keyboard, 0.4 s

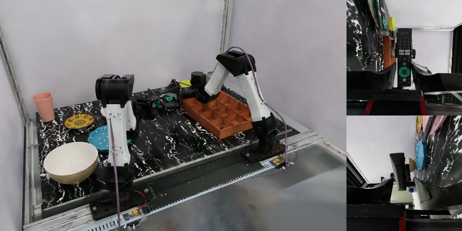R -42 566 1114, -98 3 -21, 3 100 -2, 65. L -81 549 1043, 30 -1 95, -1 -100 -1, 44. Camera 705, 0 51 86, 100 0 0

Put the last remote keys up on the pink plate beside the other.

R> d34 w1 i13 e1 l11 z5 L> a34 f3 w22 k4 e2 j10 x15
